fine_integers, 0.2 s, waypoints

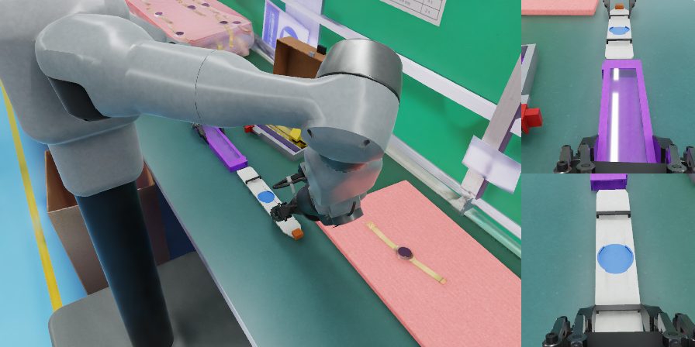R 355 -154 19, 1 64 -77, 100 -1 1, 47. L 349 211 15, 0 -84 -54, -100 0 0, 56. Camera -64 -776 793, 38 65 -66, 87 -50 0
35469,-15418,1895,-18227,-18158,-6712,4730,34877,21124,1477,16196,-16146,8864,5591

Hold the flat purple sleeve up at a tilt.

35043,-14445,1875,-18170,-18159,-6659,3325,34880,21127,1532,16270,-16049,8798,4074
